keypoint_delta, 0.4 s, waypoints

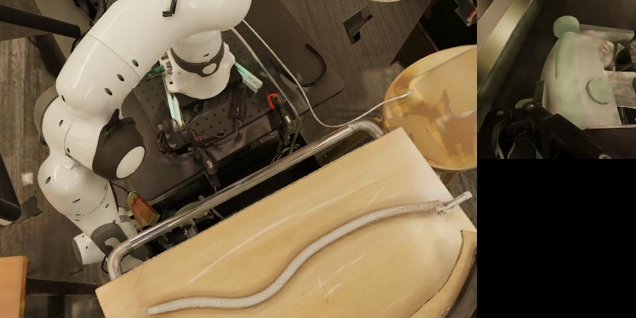R -178 1273 236, 70 60 37, 67 -41 -62, 84. Camera 1514, 0 95 33, 100 0 0

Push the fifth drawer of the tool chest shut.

R469461493559454497520426483
